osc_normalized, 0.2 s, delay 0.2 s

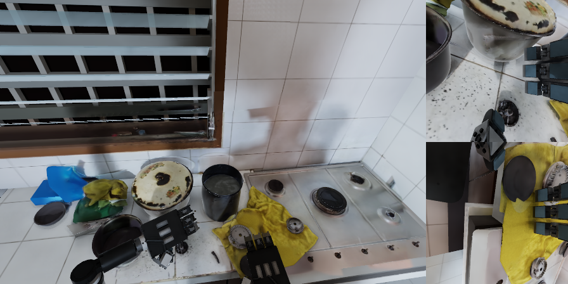R 338 -153 10, 8 -15 -99, -86 49 -14, 87, tips -112 -51 140, -139 -148 133, -114 -169 136, -89 -188 130. L 418 138 68, 34 30 -89, 91 -37 22, 67, tips -110 58 136, -127 135 137, -100 152 137, -75 171 129. Base. Camera 39 2 823, 79 0 -61, 1 -100 1

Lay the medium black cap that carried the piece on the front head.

[0.003, -0.001, 0.003, 0.000, -0.005, 0.001, -0.40, -0.002, -0.006, -0.003, 0.028, 0.032, 0.002, 0.024, 0.029, 0.005, 0.022, 0.029, 0.003, 0.000, 0.000, 0.000, 0.000, 0.000, 0.000, -0.15, 0.000, 0.000, 0.000, 0.000, 0.000, 0.000, 0.000, 0.000, 0.000, 0.000, 0.000, 0.000, 0.000, 0.000, 0.000]
